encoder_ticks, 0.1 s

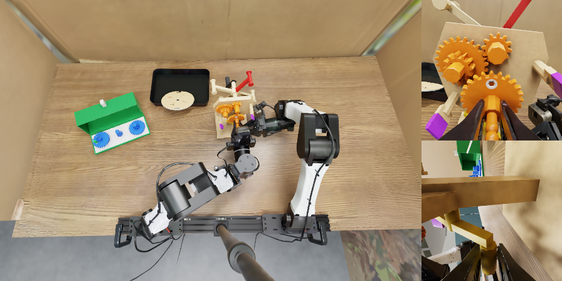R joints -1 134 84 -64 -76 -24, 367 -94 64, -7 97 -23, 1 -23 -97, 15. L joints -61 119 52 71 -67 -3, 349 -60 162, 100 10 1, 10 -99 9, 16. Camera 33 34 893, 33 1 -94, -1 -100 -1
2031,3574,3003,1324,1183,1778,15,1353,3407,2638,2851,1290,2015,16

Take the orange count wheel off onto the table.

2031,3574,3003,1324,1183,1778,0,1303,3306,2540,2783,1260,2022,1
